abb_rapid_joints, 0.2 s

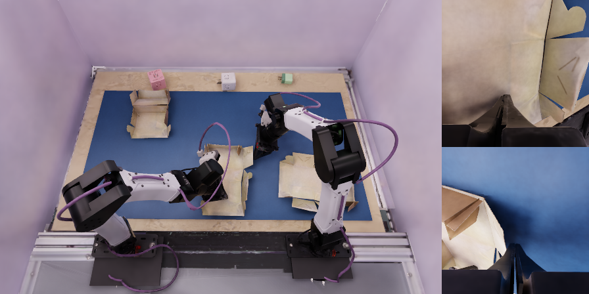R joints 17 113 73 -41 -22 21, 317 -122 29, 3 41 -91, -2 -91 -41, 0. L joints -58 91 38 1 -2 -61, 167 -10 21, 35 -49 -80, -3 -86 51, 0. Camera -163 6 959, 48 0 -88, 0 -100 0
T_ROB_R: MoveAbsJ [17.5,112.7,73.4,-40.5,-22.0,21.2], vmax, fine, tool0;
T_ROB_R: g_MoveTo 0.0;
T_ROB_L: MoveAbsJ [-58.0,91.0,37.7,0.6,-2.5,-61.2], vmax, fine, tool0;
T_ROB_L: g_MoveTo 0.0;

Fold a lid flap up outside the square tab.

T_ROB_R: MoveAbsJ [17.4,112.6,73.1,-37.0,-27.8,24.0], vmax, fine, tool0;
T_ROB_L: MoveAbsJ [-58.0,91.7,38.0,-0.7,-3.4,-60.6], vmax, fine, tool0;
